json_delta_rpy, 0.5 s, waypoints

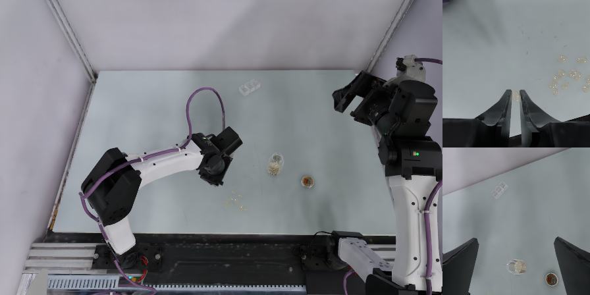R 303 -293 382, 95 5 -32, -8 -92 -37, 85. L 227 50 62, 25 -12 -96, -45 -89 0, 8. Camera -177 14 963, 51 2 -86, 1 -100 -1

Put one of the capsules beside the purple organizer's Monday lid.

{"right": {"position": {"x": 0.0, "y": 0.0, "z": 0.1}}, "left": {"position": {"x": 68.9, "y": 58.6, "z": -26.2}, "rotation": {"roll": 0.2, "pitch": -0.4, "yaw": 17.7}, "grip": 0.02}}
